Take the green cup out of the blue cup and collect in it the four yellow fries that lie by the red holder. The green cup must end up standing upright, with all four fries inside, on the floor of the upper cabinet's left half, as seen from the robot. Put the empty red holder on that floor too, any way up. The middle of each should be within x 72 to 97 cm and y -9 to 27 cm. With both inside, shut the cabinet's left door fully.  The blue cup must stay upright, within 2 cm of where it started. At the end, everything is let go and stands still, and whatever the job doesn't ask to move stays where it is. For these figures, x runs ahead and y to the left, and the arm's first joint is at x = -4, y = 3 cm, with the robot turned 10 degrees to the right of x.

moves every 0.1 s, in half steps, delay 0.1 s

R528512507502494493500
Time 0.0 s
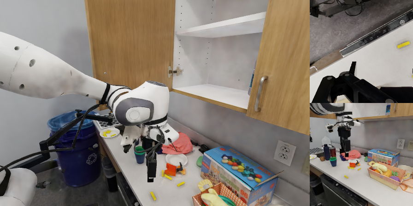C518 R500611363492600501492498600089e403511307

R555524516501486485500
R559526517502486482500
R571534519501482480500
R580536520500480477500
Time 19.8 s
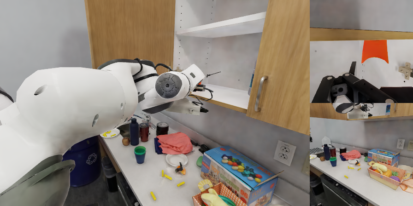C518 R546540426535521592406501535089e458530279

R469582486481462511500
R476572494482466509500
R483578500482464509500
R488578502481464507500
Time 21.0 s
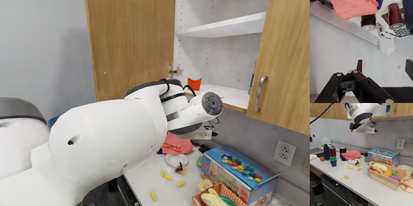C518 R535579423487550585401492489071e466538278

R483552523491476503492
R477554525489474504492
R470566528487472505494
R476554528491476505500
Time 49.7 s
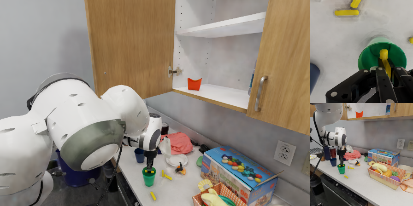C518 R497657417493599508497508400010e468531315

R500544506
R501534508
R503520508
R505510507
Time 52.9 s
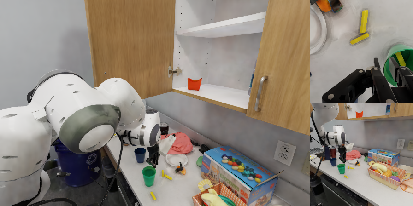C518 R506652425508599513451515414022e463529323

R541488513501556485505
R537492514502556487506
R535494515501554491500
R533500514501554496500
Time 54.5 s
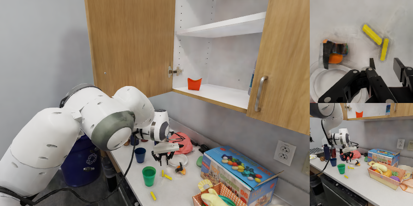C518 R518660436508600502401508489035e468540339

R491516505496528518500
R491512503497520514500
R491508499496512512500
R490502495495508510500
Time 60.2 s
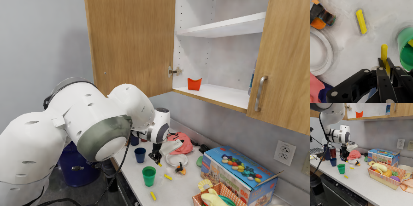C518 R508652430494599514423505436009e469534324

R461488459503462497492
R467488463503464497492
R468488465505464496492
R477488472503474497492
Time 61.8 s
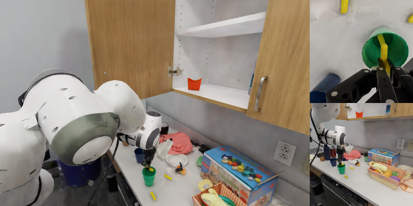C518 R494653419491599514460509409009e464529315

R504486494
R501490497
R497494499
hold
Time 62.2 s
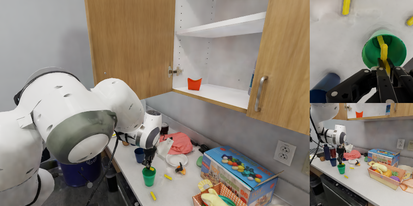C518 R495651418492599514461509408009e463527314

hold
hold
hold
hold
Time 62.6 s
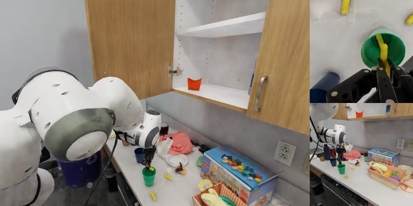C518 R495651418492599514461509408009e462527315

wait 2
R501520502
R501538502
R501556502
R499568504
R500568506
R501564508
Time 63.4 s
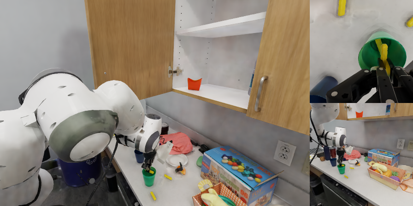C518 R495656417491599514461509408009e464528316

R501552508
R501542508
R502530510
R502522510
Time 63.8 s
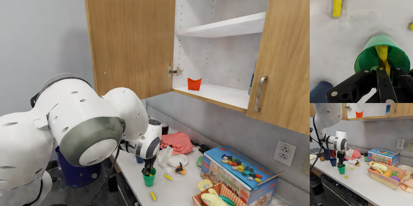C518 R495662417490599514462510408009e467531317

R503516509
R503514509
R503514509
R503514509
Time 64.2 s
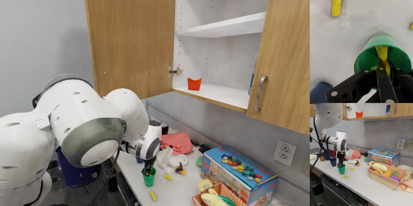C518 R494663417490599514462510408009e468532318

R503512509499502498514
R503508509500502500512
R505504507500500500512
R505502502
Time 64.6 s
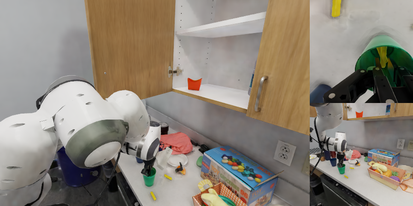C518 R494665418491599514461510408020e469533319

hold
hold
hold
R499498496
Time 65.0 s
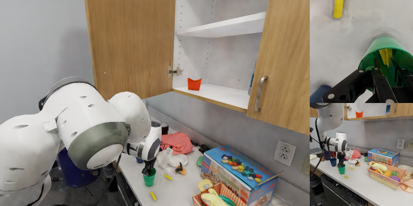C518 R495665419491599514461510408021e469533318

R499498496
R499498496
R499498496
R499470496
R499442496
R504416482499508498500
R510400464497518499500
R517422436497530497500
R517454413494540496500
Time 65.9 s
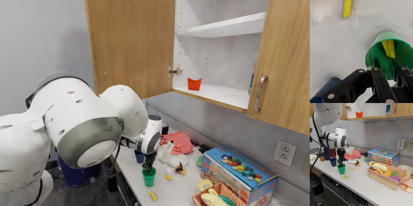C518 R497655420492598517456512411021e465530315

R514486399492548496500
R512500400492552496500
R510512411492554496500
R511518419490556495500
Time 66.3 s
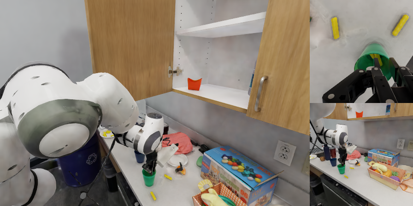C518 R501651408496599515439509422021e457523312

R506526436488552496508
R506530451486548497508
R504530464489540498506
R504528475489532498508
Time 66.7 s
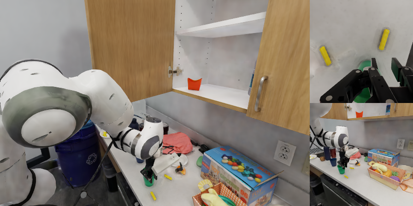C518 R502655399499600509422505438029e452520314

R503524480490526497508
R505520483491520499506
R506518487493518498500
R507516489494516500500
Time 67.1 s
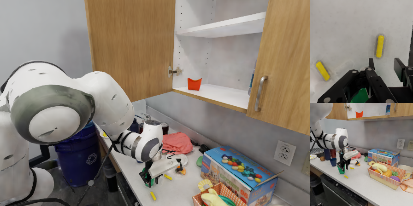C518 R502659397500600504415502447037e453521316

R507518489492516501500
R504516492494514502500
R502512495495510504500
R501508496497506503500
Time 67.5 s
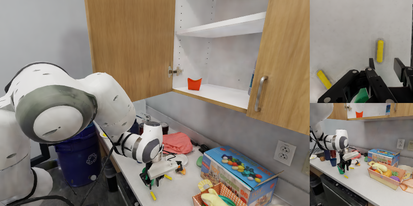C518 R503661395501600501411502454037e453521318

R501506497
R499506498
R499504498
R499504498
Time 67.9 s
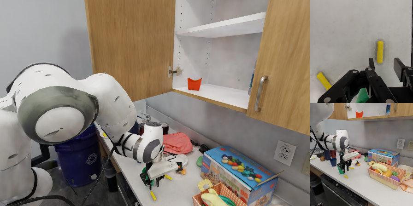C518 R503661395501600501410501455037e454522318

hold
hold
hold
hold
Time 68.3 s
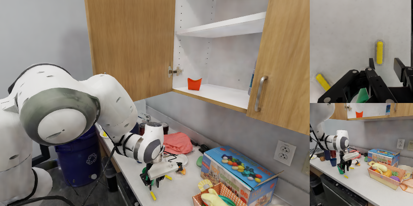C518 R503662395500600500410500456037e455522318

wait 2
R497518499
R497538499
R496554501
R496562506
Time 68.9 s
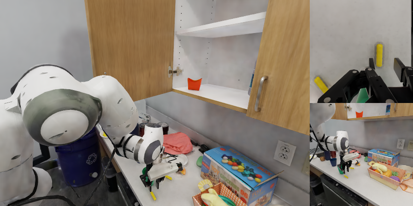C518 R503663394500600499410500456037e456523318

R498558511
R500554513507500502500
R501542515506500500500
R504530516506500500500
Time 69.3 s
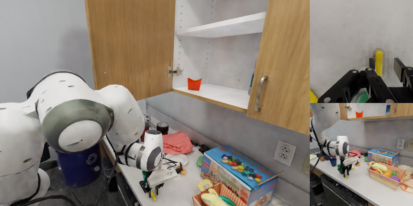C518 R502672393500600497410498456037e461527320

R502518516508500499500
R502508516508500499500
R503502514508500499500
R502500512508500497500
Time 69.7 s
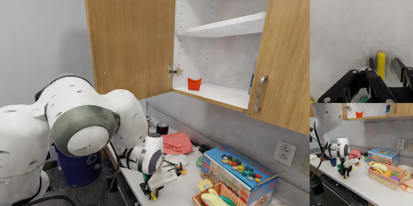C518 R503675393499600497410498456037e464529321

R502498510506500498500
R500500511506500498500
R498500507506500498464
R497500503504500499464
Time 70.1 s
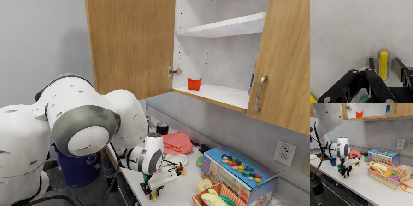C518 R503675395500600499410499455035e464530321

R496502499502500499467
R494502496500500500477
R494500496500500500488
R494500496500500500491
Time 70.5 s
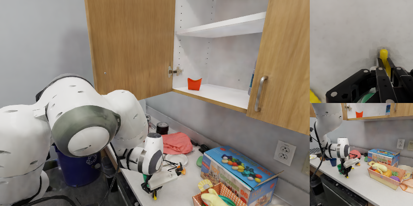C518 R503675395500600500410500455010e465530321

R496500495500500500491
R496500495498500501491
R496500495
R496500495
R496500495
R496500495
R496472495501494502491
R499444496501490502491
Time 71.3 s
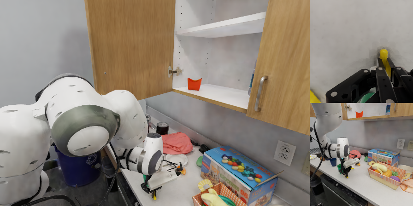C518 R503675395500600500411500455010e464529320

R499418498504474501491
R505398496504460501491
R505392492504450501491
R503394490504446501491
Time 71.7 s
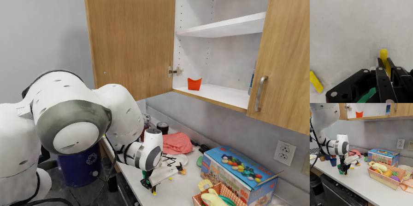C518 R502669397499600504415501447010e461526318

R498408501506444500491
R495420510506444500491
R489440534505442502491
R485456552505442502491
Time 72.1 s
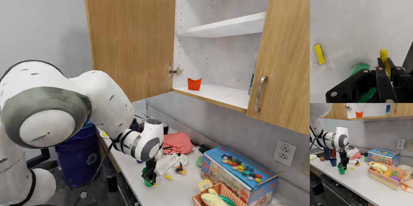C518 R502656397499600507432505427010e452520313

R483468570506444504491
R487474579507450506491
R493478579507456508491
R502482563507470506491
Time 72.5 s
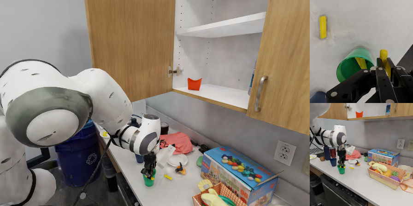C518 R498653404497600508455506411010e453521314

R508486552507474506491
R512488545505478507491
R511488543504478505491
R511488543504480505491
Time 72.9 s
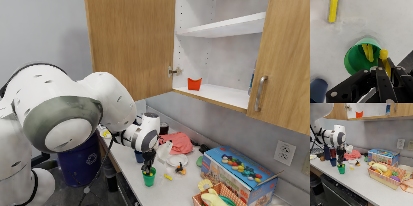C518 R496653410495599510466507406010e457523314

R513486540504482505491
R514486538501482504491
R516486537501484504491
R516486537503484503491
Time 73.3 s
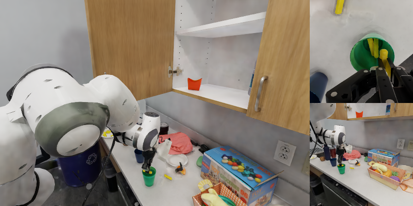C518 R495653413493599510472508404010e460525315

R515486531503486503491
R517486524501490504491
R520486518501492502491
R519484517501494502491
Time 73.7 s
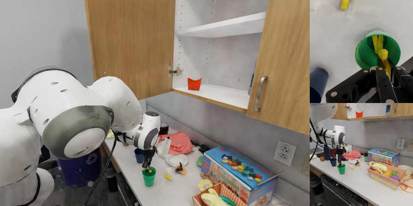C518 R494653415492599511476508403010e461526315

R519484517
R518484515
R516486515
R510492511
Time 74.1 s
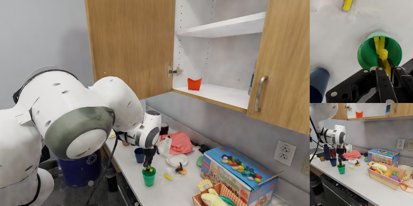C518 R496652416492599510478508403010e462527315

R505496507
hold
hold
hold
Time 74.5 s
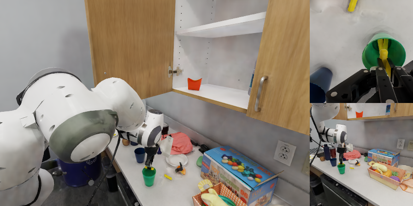C518 R497651418491599511479509403010e463528315

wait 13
R499518496
R497538497
R497554499
R498564505
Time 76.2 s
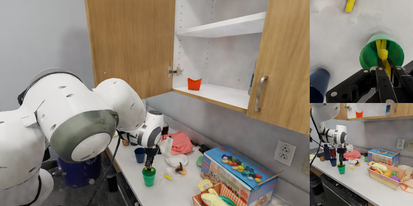C518 R497652417491599510479508403010e464528316

R496562512
R495558517507502502491
R494548519508502504491
R494540519508504504491
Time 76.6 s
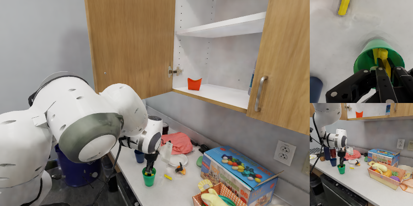C518 R497660415492599508480506402010e466530318

R496528518508504504491
R496518518507504502491
R497514520507502502491
R497510520507502502491
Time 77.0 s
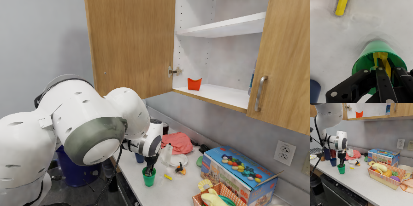C518 R497663415491599508479506402010e468532319

R496510518507502502491
R498512518507502502491
R497512516505502502514
R498510511503502503512
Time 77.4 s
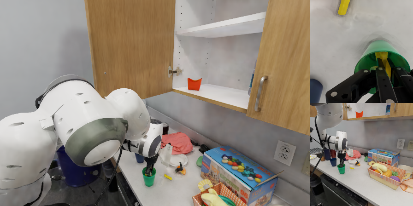C518 R497663416492599509479507402010e468532319

R498506507501502502512
R502500506
R505496502
R504496501
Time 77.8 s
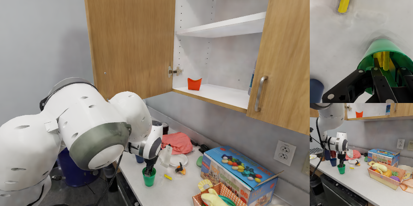C518 R496665417490599511478509403022e470534319

R504496499
hold
R501498496
R499500496
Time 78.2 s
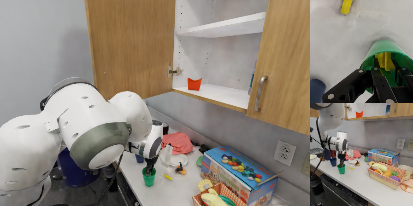C518 R497665418491599511478509403022e470534319

R499500496
R499470496
R501440496
R519416499495508498500
R537400501492516496500
R560422508486528492500
R573448514484536491500
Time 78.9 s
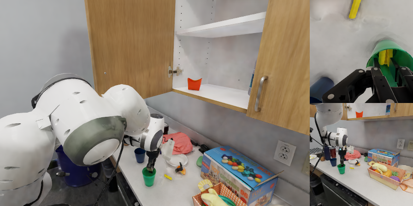C518 R501656420494599510474508404022e467531319

R559474515487532494500
R561498520488532496500
R567510520488534496500
R567518520489532498500
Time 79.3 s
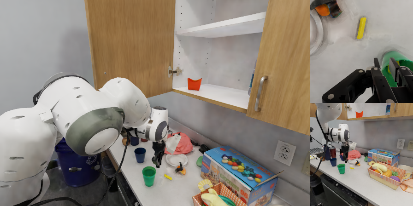C518 R511651422500600505459504409022e465531324

R557532522492526501515
R544542520495520504515
R533546515498516505512
R526544512498512507500
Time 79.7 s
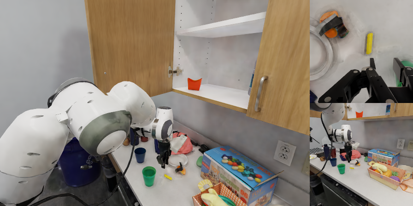C518 R519653425503600501447502415036e468535329

R521538510498510507500
R516530509498508505500
R514526508498506505500
R511522507497506503500
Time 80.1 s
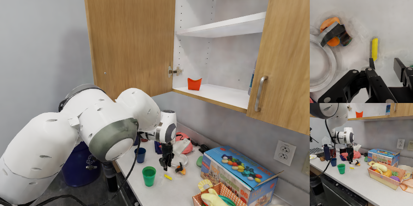C518 R522658426502600501443501418037e472539331

R511522507499506503500
R510522505499506503500
R508518504
R505514502
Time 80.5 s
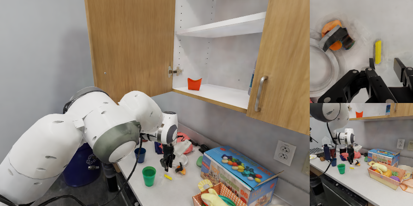C518 R524660427501600500440501420037e473542332

R503510501
R500508500
R499508498
R499508498
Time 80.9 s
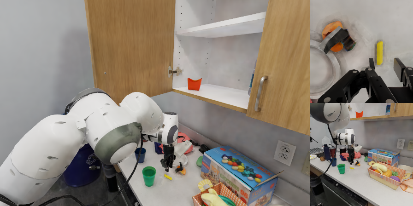C518 R525661427501600500440501420037e474543333

R499506498
hold
hold
hold
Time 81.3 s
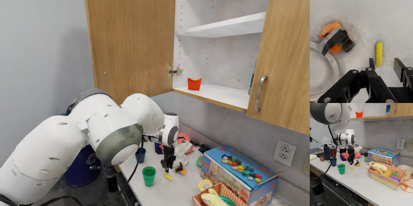C518 R525662427500600500439500420037e474543333

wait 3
R496518501
R496536501
R496552501
R496564501
R500562506
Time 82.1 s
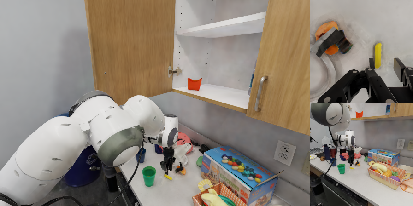C518 R524666426500600498440498420037e475545334

R503556509
R507542512
R509532512
R509518512506500498500
